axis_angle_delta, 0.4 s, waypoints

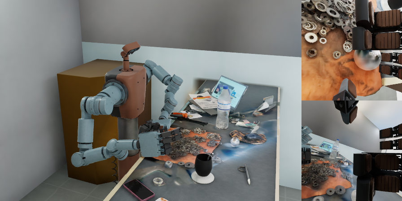R 423 -479 254, 20 98 0, -97 20 15, 70, tips -74 -65 114, -91 -146 119, -68 -159 116, -14 -81 61, 5 -92 52. L 279 -244 36, 8 -8 -99, 50 -86 10, 70, tips -74 69 111, -87 149 116, -63 161 113, -12 83 61, 8 92 54. Base. Head -6 49. Camera 764 -1672 850, -32 88 -34, 94 34 0

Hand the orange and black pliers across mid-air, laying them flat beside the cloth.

right position: 0.0 0.0 0.0; rotation: 0.50 0.04 0.86 0.1; gripper: 7.2; thumb: 0.0 0.0 0.0; index: 0.0 0.0 0.0; middle: 0.0 0.0 0.0; ring: 0.0 0.0 0.0; little: 0.0 0.0 0.1
left position: 0.1 0.0 4.6; rotation: -0.20 -0.94 -0.29 0.1; gripper: 7.2; thumb: 0.0 0.0 0.0; index: 0.0 0.0 0.0; middle: 0.0 0.1 0.0; ring: 0.0 0.0 -0.1; little: 0.0 0.0 -0.1
base: 0.0 0.0 0.0
head: -0.1 0.0
